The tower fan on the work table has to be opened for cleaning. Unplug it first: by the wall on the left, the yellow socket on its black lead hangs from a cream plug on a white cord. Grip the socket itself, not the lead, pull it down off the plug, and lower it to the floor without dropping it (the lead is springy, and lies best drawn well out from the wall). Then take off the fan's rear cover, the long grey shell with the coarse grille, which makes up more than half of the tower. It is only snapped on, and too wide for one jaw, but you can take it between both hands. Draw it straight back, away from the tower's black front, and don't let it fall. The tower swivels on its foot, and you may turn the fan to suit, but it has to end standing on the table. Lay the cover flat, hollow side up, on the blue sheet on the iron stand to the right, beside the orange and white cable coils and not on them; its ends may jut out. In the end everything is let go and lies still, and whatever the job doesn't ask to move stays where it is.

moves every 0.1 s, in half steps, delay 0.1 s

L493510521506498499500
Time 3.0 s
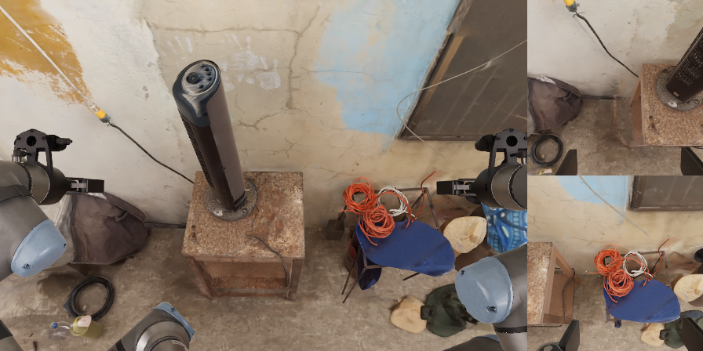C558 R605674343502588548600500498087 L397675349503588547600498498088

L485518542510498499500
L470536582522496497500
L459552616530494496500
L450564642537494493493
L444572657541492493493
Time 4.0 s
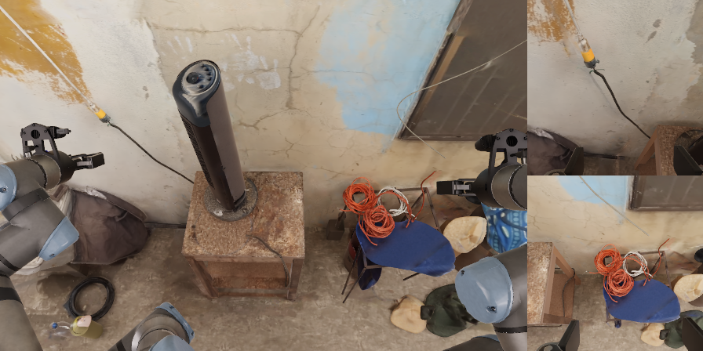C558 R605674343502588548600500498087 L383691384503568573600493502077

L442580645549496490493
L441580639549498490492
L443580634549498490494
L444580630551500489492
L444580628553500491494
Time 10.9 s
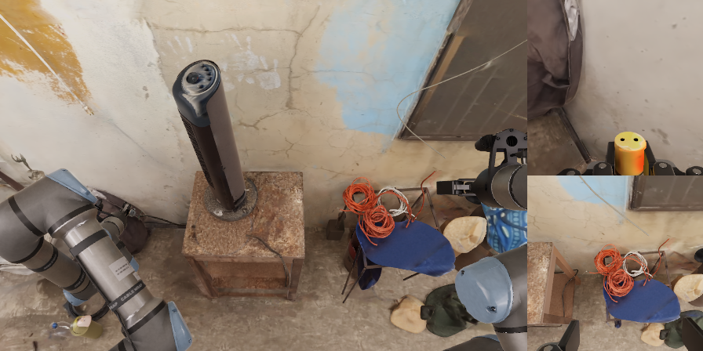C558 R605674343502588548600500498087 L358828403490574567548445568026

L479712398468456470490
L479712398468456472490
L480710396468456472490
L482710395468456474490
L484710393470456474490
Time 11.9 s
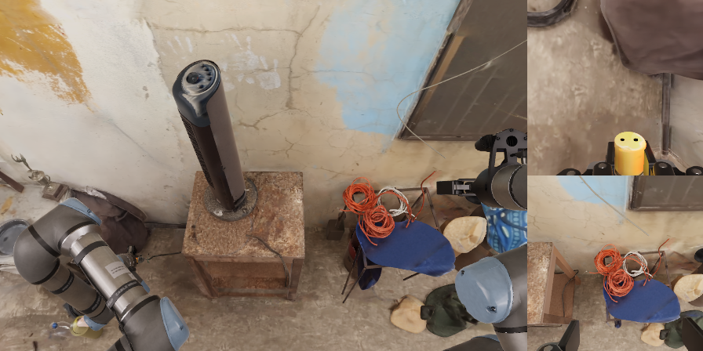C558 R605674343502588548600500498087 L351890372490593535497465594026

L488706389471454480490
L487706387471452482490
L489704384471450482490
L489704384471448482490
L491704384472448484490
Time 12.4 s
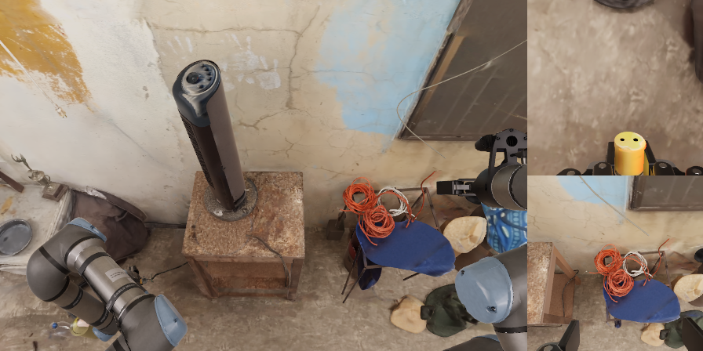C558 R605674343502588548600500498087 L349921356493598518470480593026

L493704386472448484490
L495694398474452487490
L498684409478458489490
L499662430483466490490
L501644445487474494490
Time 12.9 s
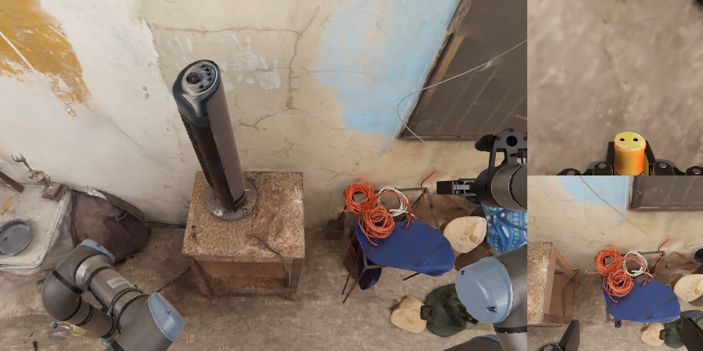C558 R605674343502588548600500498087 L348950341498600504447495585026

L503616461491482495490
L503594473494488497490
L504562483496494499490
L503540490
L503522494
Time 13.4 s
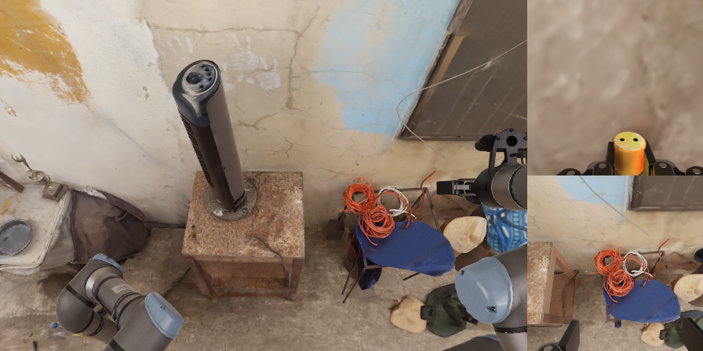C558 R605674343502588548600500498087 L348965336500600501441499581026

L503512494
L503506496
L501504496
L502502498
hold
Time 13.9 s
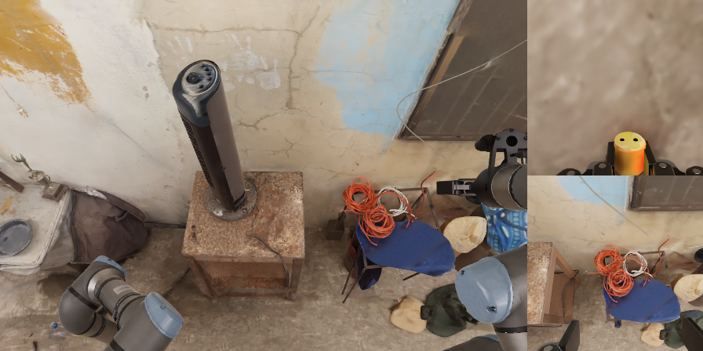C558 R605674343502588548600500498087 L348966336500600500441500581026

hold
hold
L502500500500500500525
L502500500500500500525
L502500500500500500525
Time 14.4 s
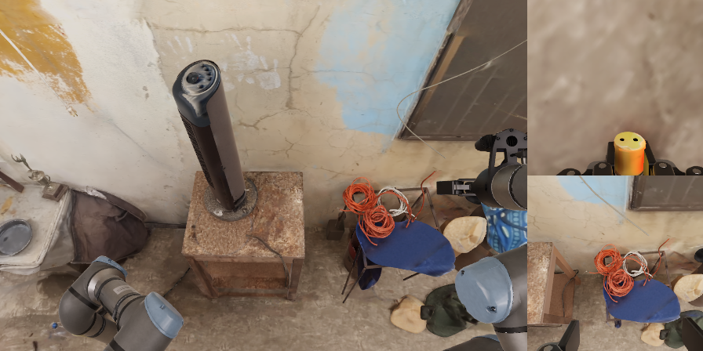C558 R605674343502588548600500498087 L348966336500600500441500580026

L502500500500500500525
L500500500500500500523
L500500500500500500508
hold
hold
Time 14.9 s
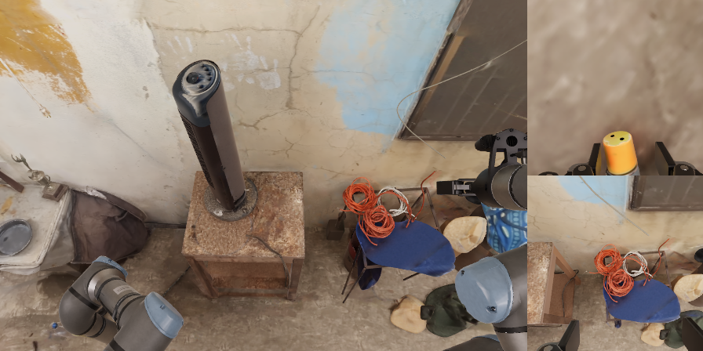C558 R605674343502588548600500498087 L348966336500600500441500580050

hold
L498498502
L498500500
L500500500
L500500500
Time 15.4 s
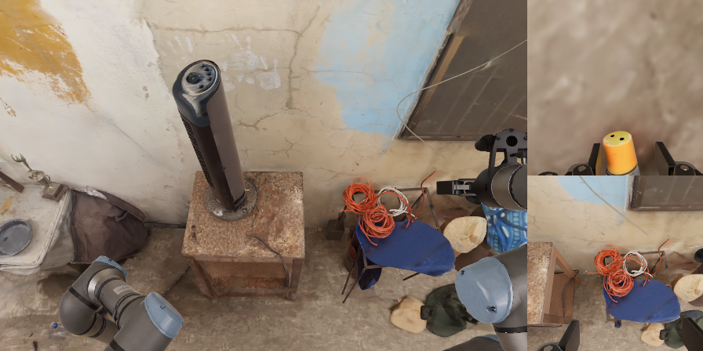C558 R605674343502588548600500498087 L348966336500600500441500580050

R487508508501500504500 L501474504500500498500
R476516513503500508500 L503448508
R451532527506500515500 L511400523496496486500
R430548539507500521500 L519360540493492479500
R413558548508500527500 L535334556490488467500
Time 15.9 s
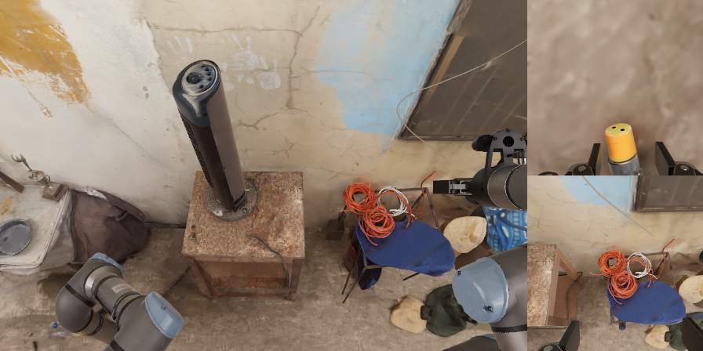C558 R602676345498587549600504498087 L349959337503600499440503580050

R404564551508500529500 L549320566485486460500
R400566553508500531500 L562314575482484456495
R396566552508500533500 L569312578480484454495
R396566552508500533491 L573310581480482454491
R394568550508500533491 L573308581478482456491
